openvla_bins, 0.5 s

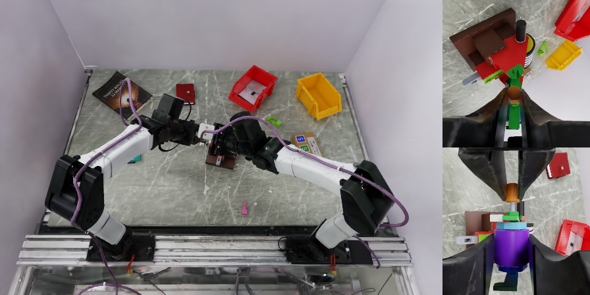R -7 -29 948, -68 -18 71, 21 -98 -5, 40. L -68 -43 965, 36 -2 93, 21 -97 -10, 15. Camera 953, 3 -52 -85

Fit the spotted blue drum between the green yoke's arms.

128 128 132 128 128 128 0 128 128 128 128 128 128 0
